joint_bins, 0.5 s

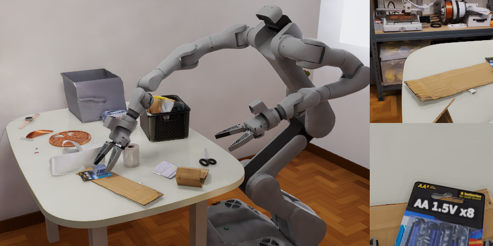R joints 27 -8 -103 -41 106 -30 -16, 778 -3 39, 60 21 -78, 32 -95 0, 90. L joints 128 -4 -9 -163 -5 16 -7, 339 257 186, 93 -1 -36, -1 -100 0, 119. Camera 1025 1683 841, -32 -88 -34, -94 34 0

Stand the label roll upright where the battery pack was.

139 104 135 84 138 124 104 195 128 128 128 128 128 128 128 254
